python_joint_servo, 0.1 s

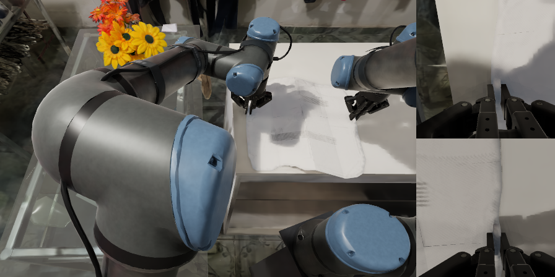R joints -118 -102 -128 -40 90 -4, 322 -630 78, 0 0 -100, -42 -91 0, 9. L joints -132 -137 -70 -63 90 -19, 467 -308 77, 0 0 -100, -42 -91 0, 9. Camera 19 -13 749, 49 -16 -85, -33 -94 -1
right.servo_j([-2.062, -1.772, -2.233, -0.705, 1.575, -0.078])
right.gripper.move(0.009)
left.servo_j([-2.311, -2.383, -1.224, -1.102, 1.571, -0.330])
left.gripper.move(0.009)

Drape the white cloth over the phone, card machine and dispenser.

right.servo_j([-2.060, -1.756, -2.226, -0.728, 1.575, -0.076])
right.gripper.move(0.000)
left.servo_j([-2.312, -2.373, -1.216, -1.118, 1.571, -0.331])
left.gripper.move(0.000)
